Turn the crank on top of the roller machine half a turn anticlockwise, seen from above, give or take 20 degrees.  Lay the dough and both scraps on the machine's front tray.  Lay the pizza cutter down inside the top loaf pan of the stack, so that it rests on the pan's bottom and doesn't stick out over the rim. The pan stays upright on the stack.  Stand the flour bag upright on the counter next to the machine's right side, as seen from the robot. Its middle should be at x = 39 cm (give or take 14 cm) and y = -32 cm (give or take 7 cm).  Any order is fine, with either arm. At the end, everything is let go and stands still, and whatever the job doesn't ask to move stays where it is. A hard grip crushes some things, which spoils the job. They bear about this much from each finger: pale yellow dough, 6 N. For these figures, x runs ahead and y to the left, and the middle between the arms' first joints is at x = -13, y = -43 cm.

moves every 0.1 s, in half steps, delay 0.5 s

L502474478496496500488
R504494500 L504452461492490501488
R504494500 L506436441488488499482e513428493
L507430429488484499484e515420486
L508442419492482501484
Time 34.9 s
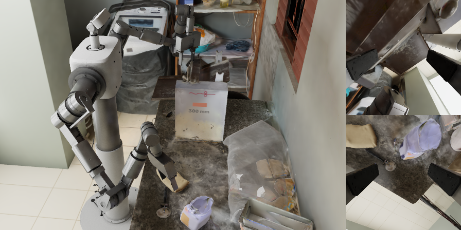C534 R496787539527596500554485417094e442774512 L521737747493600499426494433094e508715791

L506456407494482501487
L504476403496482500490
L504492401498480504493
L502498425500484504495
L501502448502492502500
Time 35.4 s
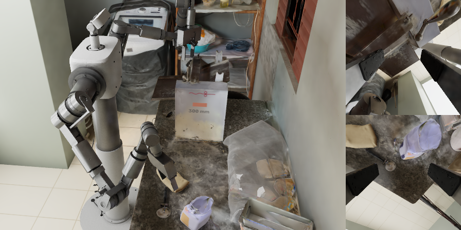C534 R496787539527596500554485417094e442774512 L522722731494599490435489425066e511702785

L502502478
hold
L500502504
L500502504
L502502504
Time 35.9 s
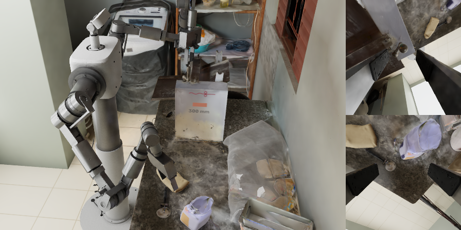C534 R496787539527596500554485417094e442774512 L523717707494599487447486416051e516697765

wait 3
L500524502
L500546504
L500554504
L500556502
L500546502
L500536502
L500518500500500500473
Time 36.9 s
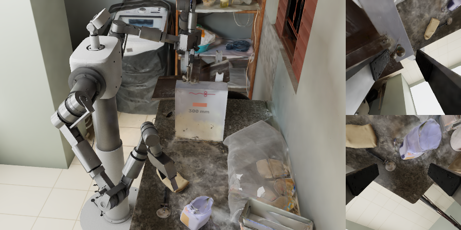C534 R496787539527596500554485417094e442774512 L523721706494599487448486416051e517700763

L500504500498500500473
L500500500500500500492
hold
hold
hold
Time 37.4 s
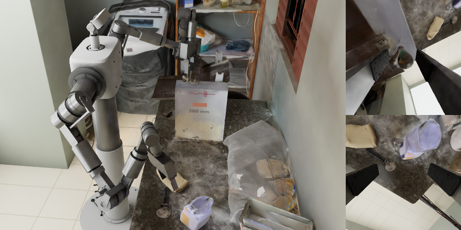C534 R496787539527596500554485417094e442774512 L523732706494599487449486415041e516710765

L518500514500470504500
L533500529501440506500
L530500539501436508500
L523500544501438510507
L511500547501438510500e490512535
L501500548501438508500e488514537
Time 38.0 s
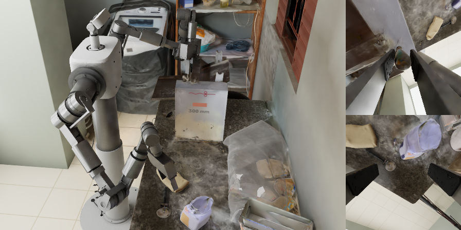C534 R496787539527596500554485417094e442774512 L523733706494599486453485413027e515711766

L489502547501440508500
L481502546501440510500
L472500539501438510500
L463500532501438510500
L458502521499438512500
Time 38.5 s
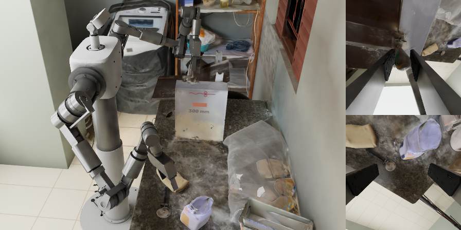C534 R496787539527596500554485417094e442774512 L529733717495598483515484402027e513712776

L453502511499438512500
L456500499501442510500
L459498492501446510500
L475500495499470506525
L494500499500496500525e495492513
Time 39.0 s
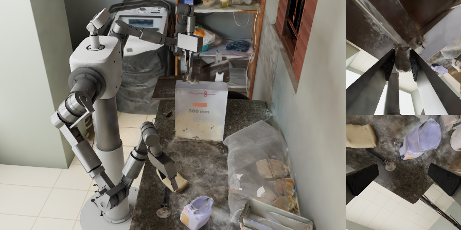C534 R496787539527596500554485417094e442774512 L522733727496598481570489430026e509713787

L500500498500500500507e499492506
hold
hold
hold
L500480502498504498500
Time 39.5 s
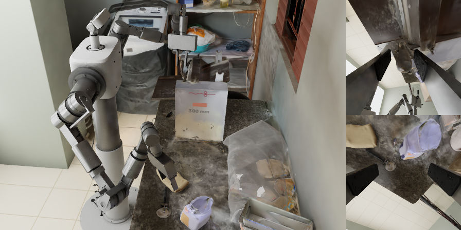C534 R496787539527596500554485417094e442774512 L513733727497598479594496466046e507712794

L500462502496508496500
L502452502494508497500
L502448504494508497500e497456514
L500458502496506496500e496462515
L500472502496504498500
L500488500
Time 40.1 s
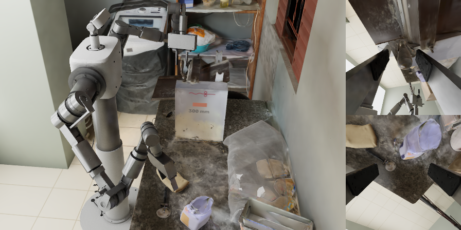C534 R496787539527596500554485417094e442774512 L513730727497597478593495463050e507710795

hold
hold
hold
R501510508500512504500 L487492511496502504505
R501520514501524508500 L474484525495504507505
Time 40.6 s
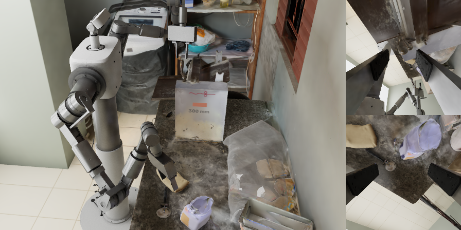C534 R496787539527596500554485417094e442774513 L513720728498597474590491458050e506702797

R503532524503538510491 L456486541486508516500
R505542532503550510491e510514539 L439490555478512522500
R504548540501560508490e507518548 L434524557469514525500
R504550540499566506492 L433552553461514528500e403602595
R504550542498568502490 L446564540467510526500e407600572
R503550544496568498492 L459568528474508519500
R501548544494566497490 L471556515479504514500
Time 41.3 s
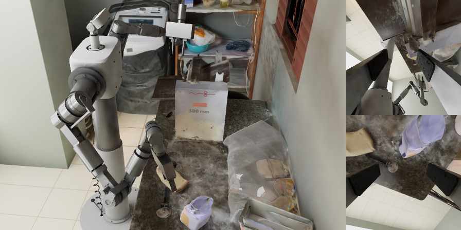C534 R496792542521598495533489406087e444777519 L505717735488593466588495454055e501705805

R499546544491566495492 L481542508487502509500
R497546545487566493490 L490522503492502505500
R497544547485564494492 L498506500
R495542547483564492489
R491540549481562490491
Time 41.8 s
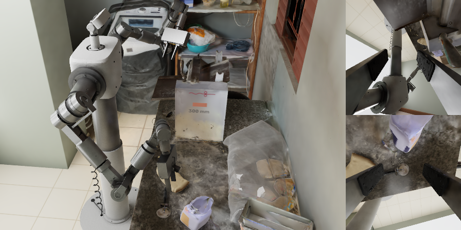C534 R498805552512598482469487406070e445782537 L491731745465575444583497445055e481727822

R489538547477556488500
R487534546472552487500
R483530544470546483500
R482526542470540481500
R484520536472532481500
